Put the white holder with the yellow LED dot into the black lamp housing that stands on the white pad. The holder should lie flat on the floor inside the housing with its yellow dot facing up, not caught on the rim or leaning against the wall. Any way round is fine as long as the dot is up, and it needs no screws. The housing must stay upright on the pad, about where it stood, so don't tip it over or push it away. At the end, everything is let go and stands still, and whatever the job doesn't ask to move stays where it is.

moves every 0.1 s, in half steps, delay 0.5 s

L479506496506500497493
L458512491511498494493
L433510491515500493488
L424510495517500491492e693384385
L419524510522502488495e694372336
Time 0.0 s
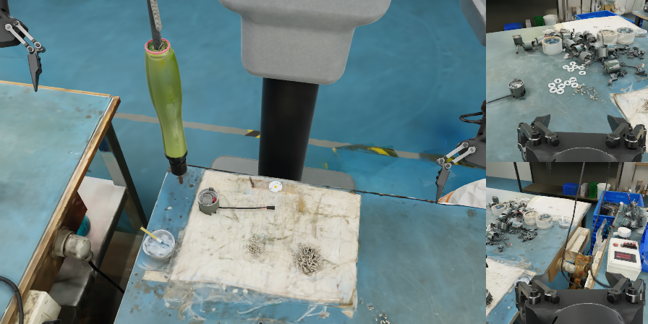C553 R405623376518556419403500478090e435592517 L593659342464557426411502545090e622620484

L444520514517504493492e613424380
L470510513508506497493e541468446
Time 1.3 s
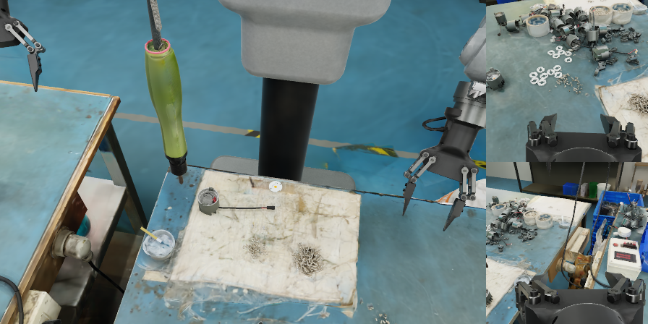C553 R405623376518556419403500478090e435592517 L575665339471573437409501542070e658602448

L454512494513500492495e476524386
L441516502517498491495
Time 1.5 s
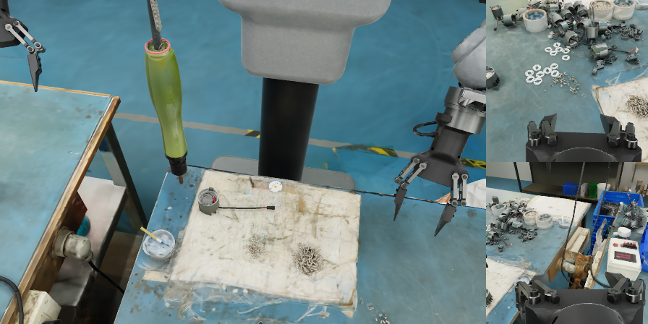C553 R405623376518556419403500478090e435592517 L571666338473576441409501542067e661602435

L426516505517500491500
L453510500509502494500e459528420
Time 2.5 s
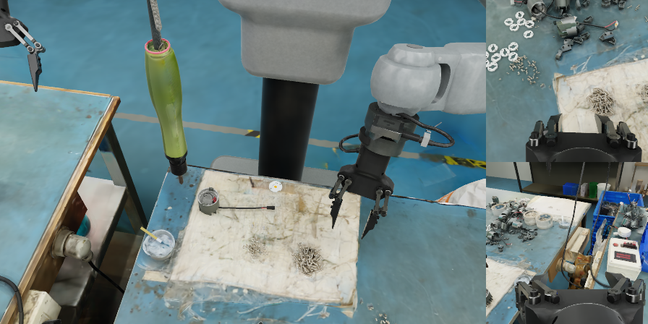C553 R405623376518556419403500478090e435592517 L542674344484592465408499540052e643619383

L478512524507500495500
L469516542513496494500e442472445
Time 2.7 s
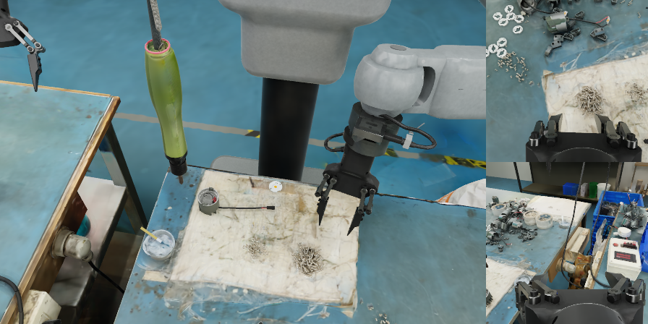C553 R405623376518556419403500478090e435592517 L540675345486594467408500539051e639614372

L459518554515498493500e424466436
L478510524507498495500
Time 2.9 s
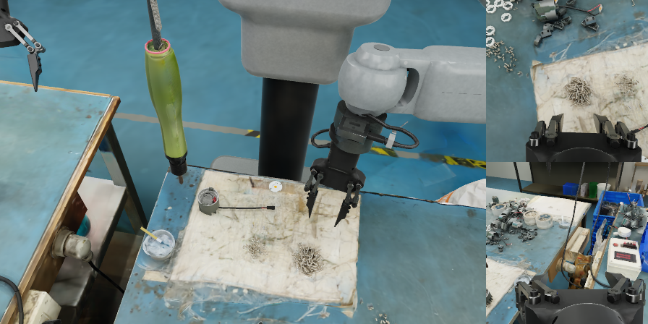C553 R405623376518556419403500478090e435592517 L534676350489596473408500538048e634609363

L483512529509498494495
L475516545513496494495e444490469
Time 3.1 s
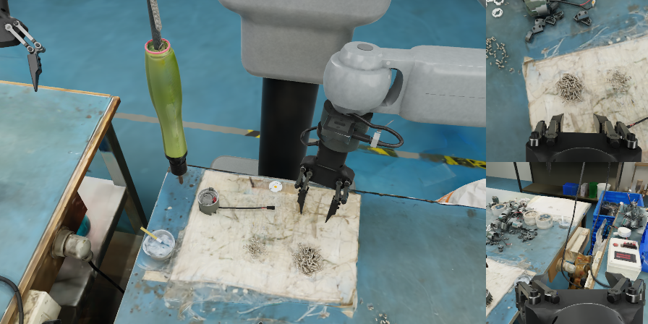C553 R405623376518556419403500478090e435592517 L532677353490597476408500538048e628606357

L469520556513498494500e435486465
L483514529507500495500
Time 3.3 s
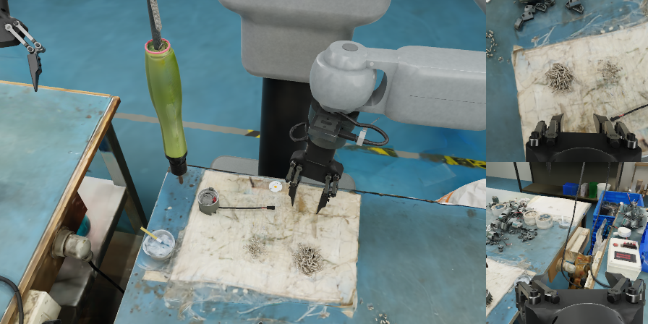C553 R405623376518556419403500478090e435592517 L528679359492598482407500538048e623604352

L488512524508498497500
L488512526508496497500e466478480
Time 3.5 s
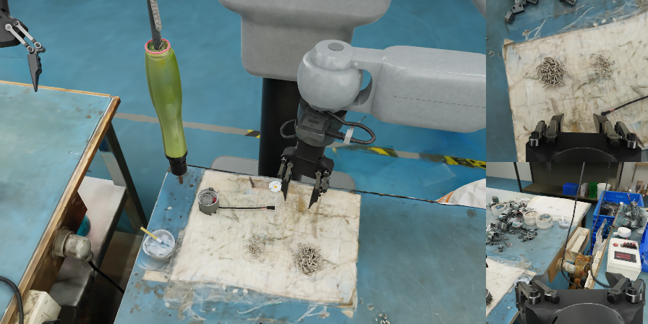C553 R405623376518556419403500478090e435592517 L526680362494599485407500537046e617602348

L487512529508498497500e459468477
L492510514
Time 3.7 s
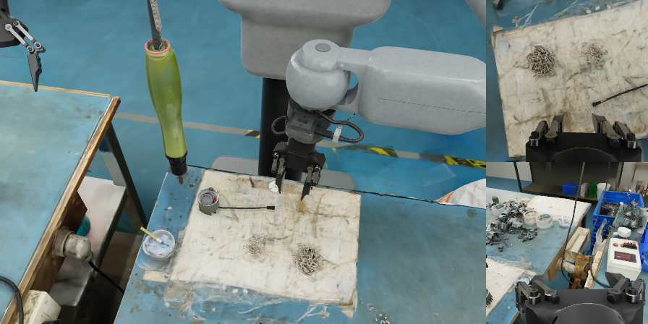C553 R405623376518556419403500478090e435592517 L522682368496599490407500537043e612602346

L496510513502498498500
L496508513504498497500e475474486
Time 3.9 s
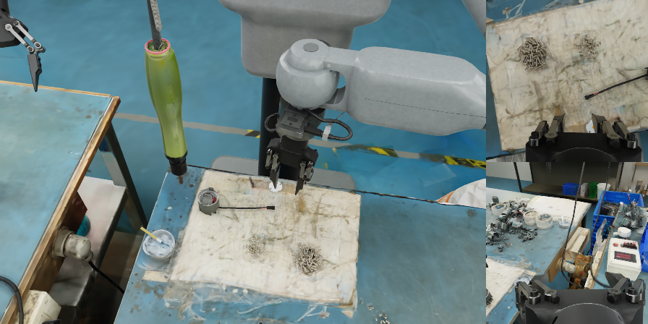C553 R405623376518556419403500478090e435592517 L521683371497600492407500536043e608601344

L498506511e475466484
L498504500
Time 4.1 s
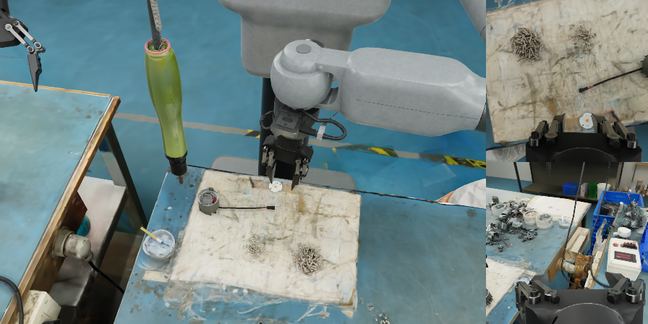C553 R405623376518556419403500478090e435592517 L520684375498600496407500536043e605599342

L499506506502500498500
L497506507
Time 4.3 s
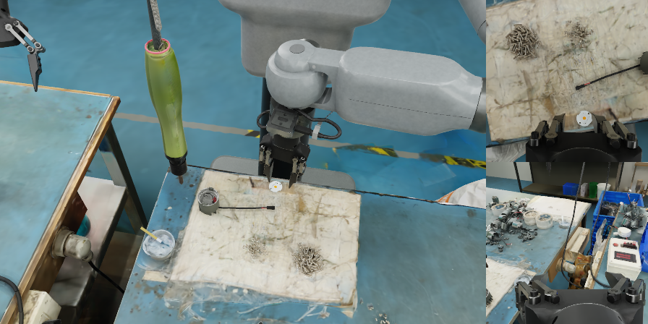C553 R405623376518556419403500478090e435592517 L519684376498600496407500536043e602598341

L495506507504498499500e484484493
L497504505e486482492
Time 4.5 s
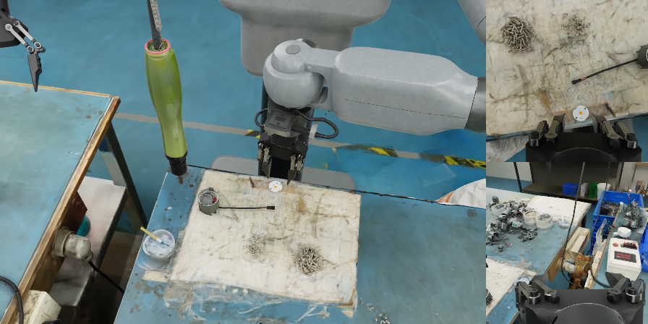C553 R405623376518556419403500478090e435592517 L518685378499600498407500536043e600596340

L501502494
L503502495
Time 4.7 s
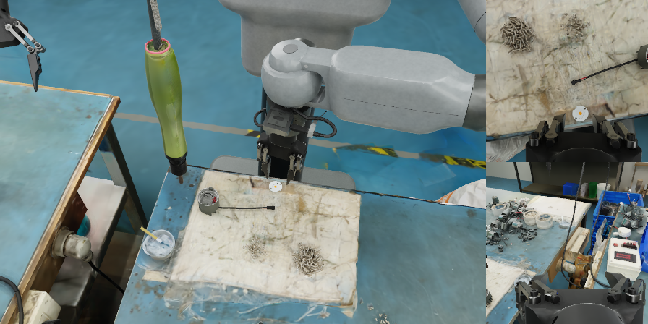C553 R405623376518556419403500478090e435592517 L518685379500600498407500535043e599595339

L501502496
L501500496
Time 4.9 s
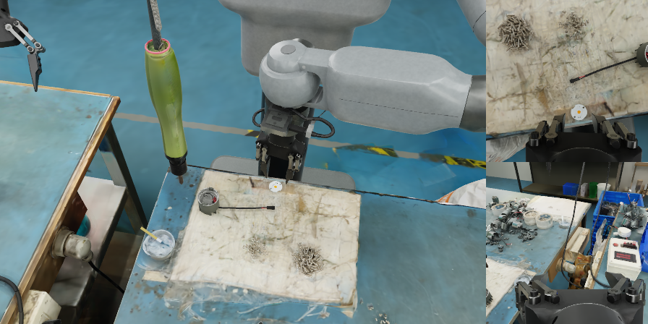C553 R405623376518556419403500478090e435592517 L517686381499600501406499535043e598594339

L501500496
hold
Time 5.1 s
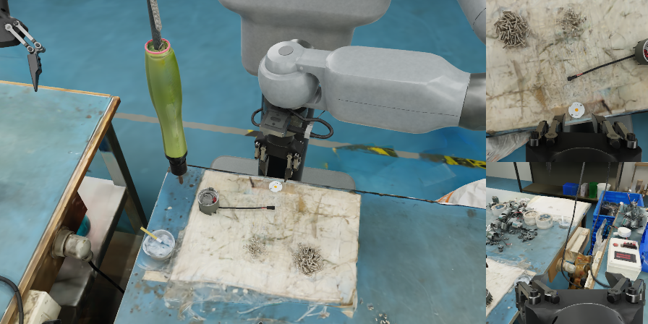C553 R405623376518556419403500478090e435592517 L517686380500600500406500535043e597593339

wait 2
L500506500
L500510500
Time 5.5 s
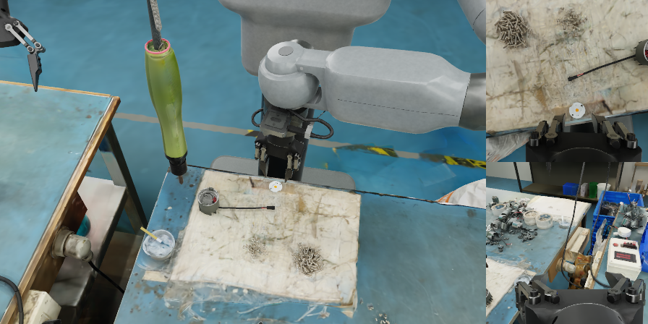C553 R405623376518556419403500478090e435592517 L517686380500600500406500535043e597593339

L500512500
L500508502
L500508502e489494496
L498512502e489494496
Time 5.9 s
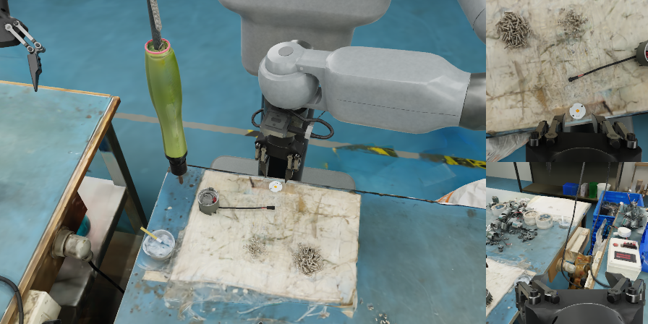C553 R405623376518556419403500478090e435592517 L518686380500600500406500535043e597593339

L500512500
L500508500
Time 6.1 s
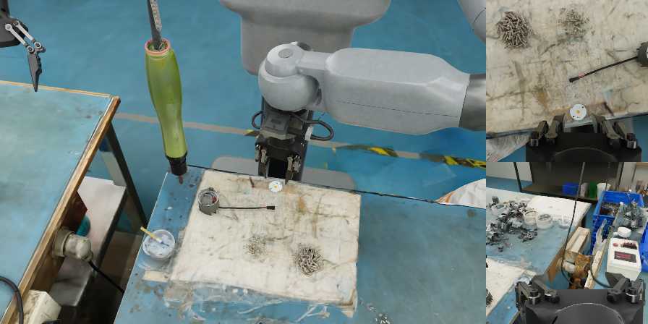C553 R405623376518556419403500478090e435592517 L518687379500600500406500534043e597593339

L498508500
L498510500
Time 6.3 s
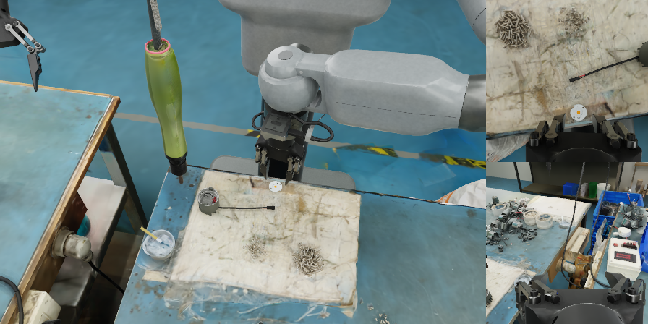C553 R405623376518556419403500478090e435592517 L518688380500600500406500535043e597593338

L498512502
L499508504
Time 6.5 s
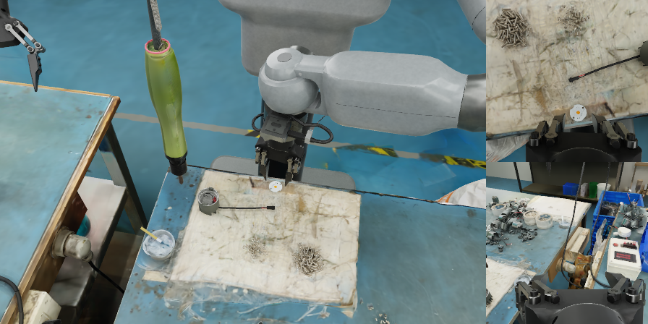C553 R405623376518556419403500478090e435592517 L518689379500600500406500535043e596592338

L499508504
L498508502
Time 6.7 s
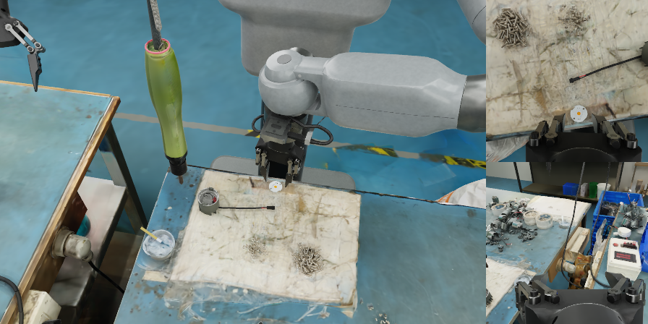C553 R405623376518556419403500478090e435592517 L518690379500600500406500534043e596593338

L500510502
L498508502
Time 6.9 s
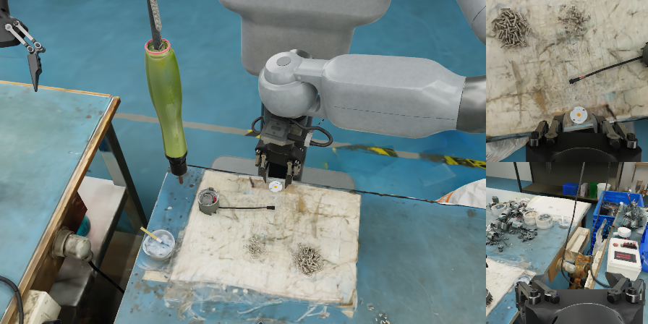C553 R405623376518556419403500478090e435592517 L518691379500600500406500534043e596593338

L498508502
L498506502
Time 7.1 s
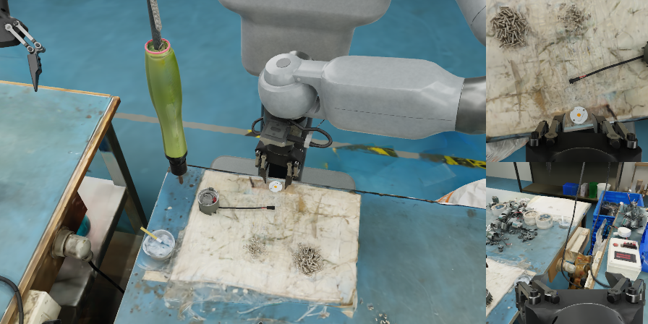C553 R405623376518556419403500478090e435592517 L518692379500600500406500534043e596593338

L500508502
L500500500
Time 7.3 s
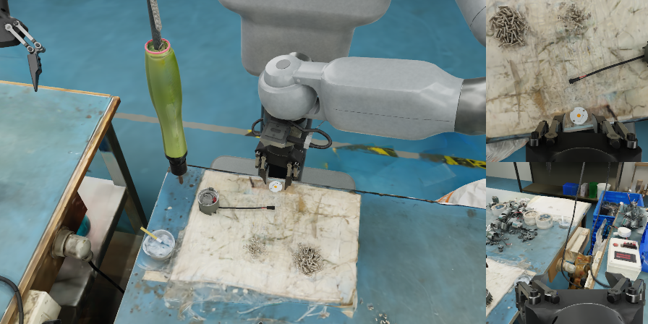C553 R405623376518556419403500478090e435592517 L518692379500600500406500534043e596594339

hold
L500498500
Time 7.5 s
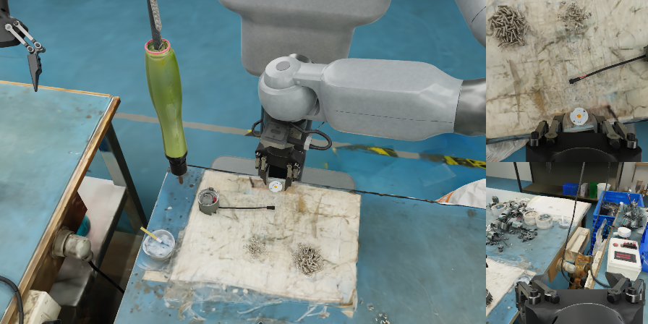C553 R405623376518556419403500478090e435592517 L518693379500600500406500534043e596594339

L500496502
hold
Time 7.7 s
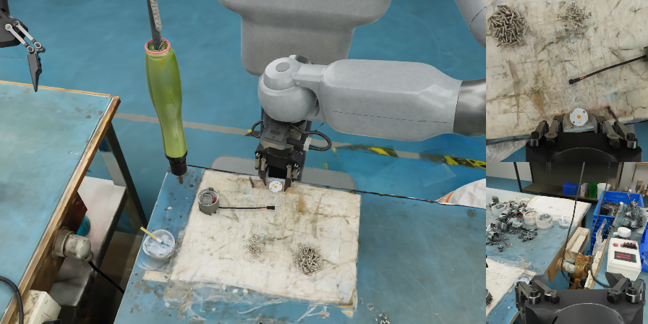C553 R405623376518556419403500478090e435592517 L518693379500600500406500534043e596594339

L501498504500500500494
L501498508500500500494
L501498508500500500476
L499498506500502500479
L499498504500502500486
L499498504500502500495
L501500504500500500495
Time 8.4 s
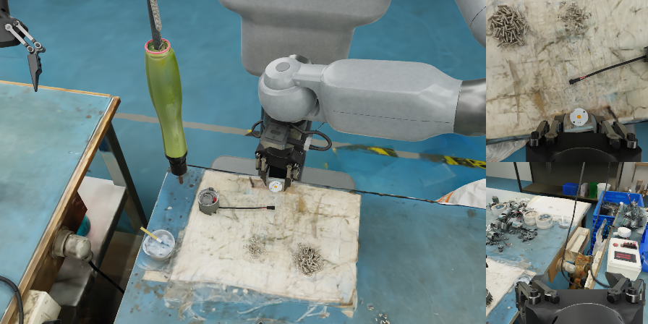C553 R405623376518556419403500478090e435592517 L518693379500600500406500534038e596594339

L501500504500500500495
L494480501499500504505
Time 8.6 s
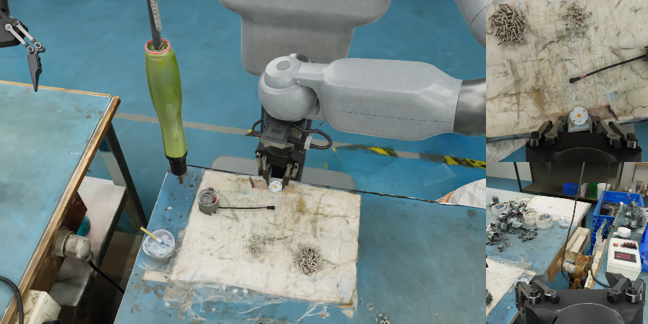C553 R405623376518556419403500478090e435592517 L518693380500600500406500534023e596594339

L489462498495498507500
L467442486492494510500
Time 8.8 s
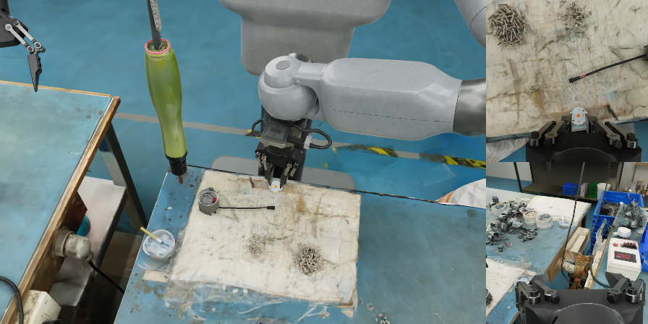C553 R405623376518556419403500478090e435592517 L518693380500600500406500534023e596594339

L448432481492494514500
L433444477494494513500
L433462477496494511500
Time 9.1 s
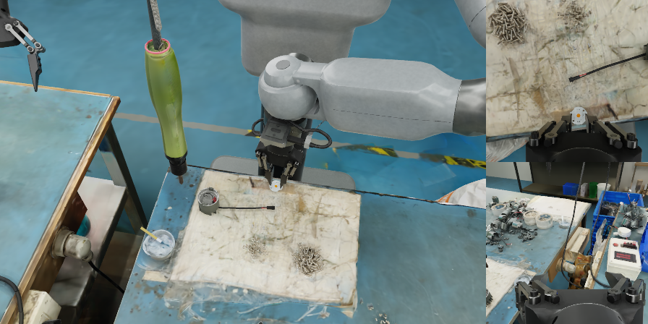C553 R405623376518556419403500478090e435592517 L517691380499600499406499534023e596593338

L443476478495494507500
L443486476495494507500
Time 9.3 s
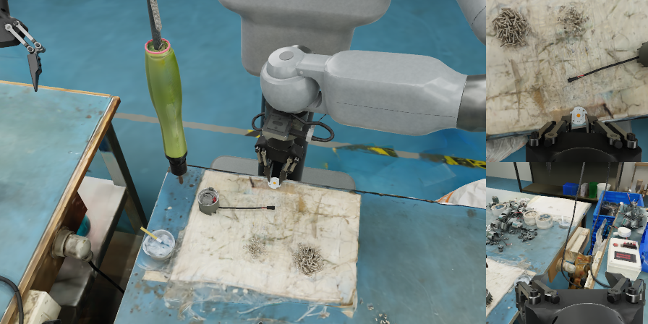C553 R405623376518556419403500478090e435592517 L516687379497600497405498532023e596592338

L441492476497496507500e472522501
L443494476497496509500e476526502
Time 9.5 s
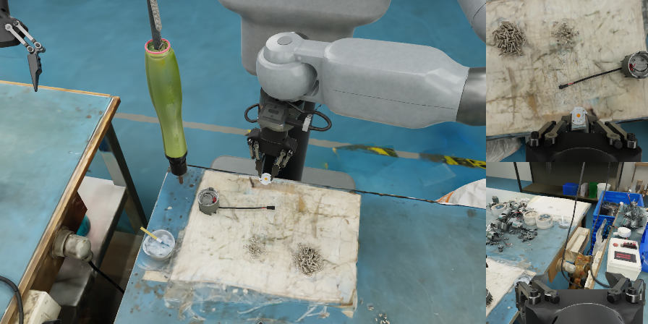C553 R405623376518556419403500478090e435592517 L507680377491599494405493530023e593590337

L465498488
L472500491499498504500
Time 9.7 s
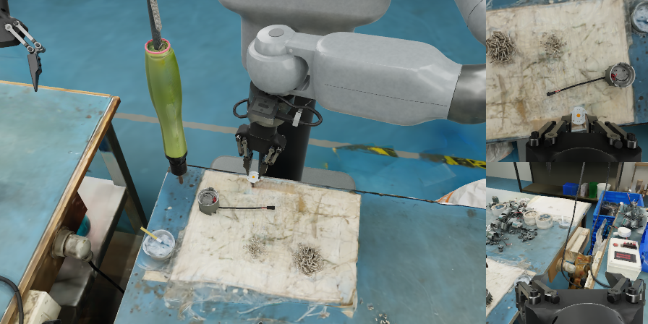C553 R405623376518556419403500478090e435592517 L503678375489599493405492529023e590590337

L470502489
L469502487500496502500
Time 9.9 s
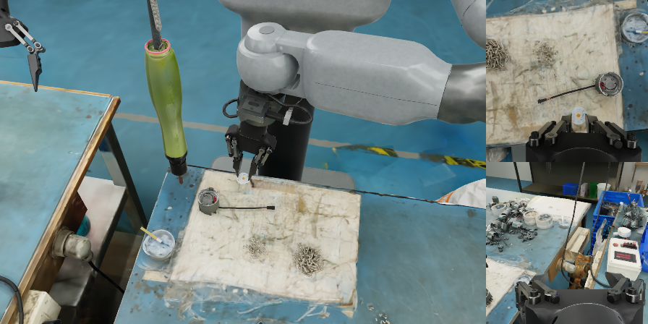C553 R405623376518556419403500478090e435592517 L497677373487599491404490528023e587591337

L474502490500498502500
L481502493501498504500
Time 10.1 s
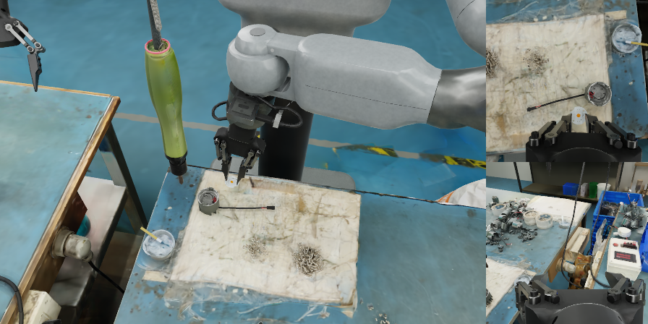C553 R405623376518556419403500478090e435592517 L493677372485598491404488527023e585593337

L483502495e497516505
L487502494e494516503
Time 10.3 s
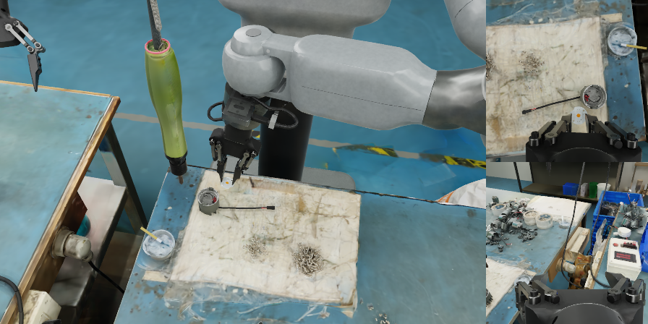C553 R405623376518556419403500478090e435592517 L490677370484598490404487526023e583593337

L487502494498500500500
L487502494
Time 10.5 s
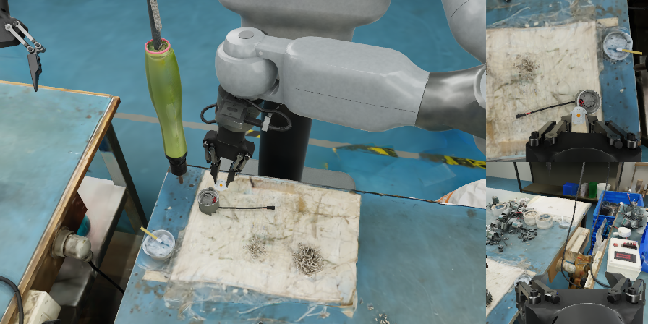C553 R405623376518556419403500478090e435592517 L488677370483598490404486525023e582593337

L487502496500500502500
L493502495
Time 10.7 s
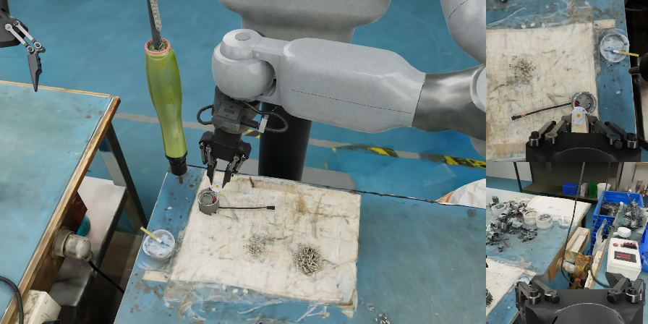C553 R405623376518556419403500478090e435592517 L487677369482598490404485525023e582594337

L495500497
hold
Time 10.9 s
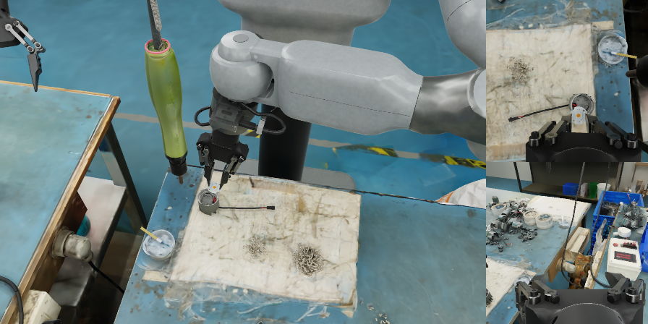C553 R405623376518556419403500478090e435592517 L485677369482598489404485525023e580595337

hold
hold
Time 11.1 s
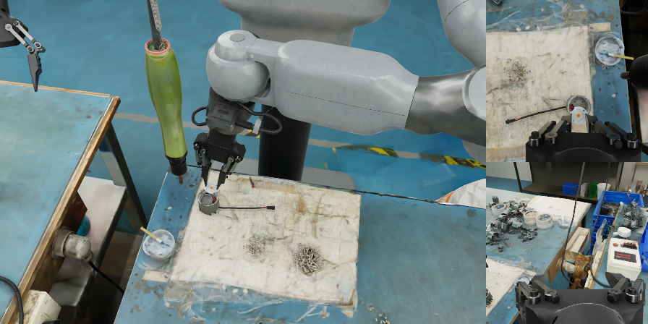C553 R405623376518556419403500478090e435592517 L484678369482598489404485525023e580596337

hold
hold
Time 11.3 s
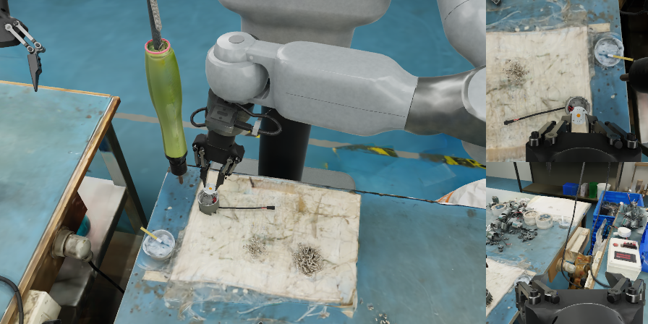C553 R405623376518556419403500478090e435592517 L484678368482598489404485525023e580596337

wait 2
L500506498
L500510498
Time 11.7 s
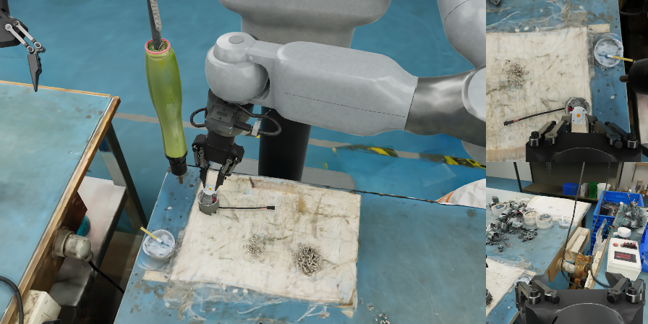C553 R405623376518556419403500478090e435592517 L484678368482598489404485525023e580596337

L501512496
L502510498
L502512498
L500514498
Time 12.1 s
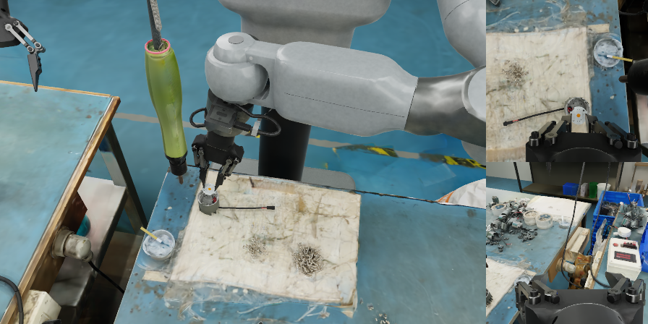C553 R405623376518556419403500478090e435592517 L483678368481598490404484525023e580596338

L500514498
L500510500
